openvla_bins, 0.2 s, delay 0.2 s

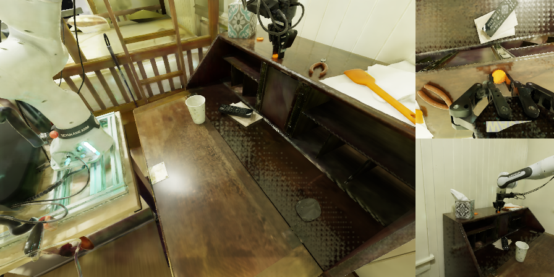R 264 -318 630, 18 66 73, -27 -68 68, 30. Camera 526, -8 -69 -72

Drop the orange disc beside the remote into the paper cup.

103 129 127 128 127 129 1
